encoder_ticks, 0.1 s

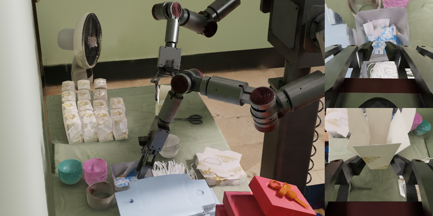R joints 157 -97 -90 -54 23 93 -54, 485 10 169, 23 51 -83, 97 -16 17, 51. L joints 21 73 -26 -48 -52 70 -38, 637 317 76, 37 -4 -93, -12 -99 0, 30. Camera 883 1752 1149, -19 -85 -49, -98 22 0
3830,939,1029,1429,2310,3106,1434,51,2281,2876,1749,1498,1456,2850,1617,30

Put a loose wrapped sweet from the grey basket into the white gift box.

3830,939,1029,1429,2310,3106,1434,49,2279,2859,1742,1453,1466,2871,1596,23
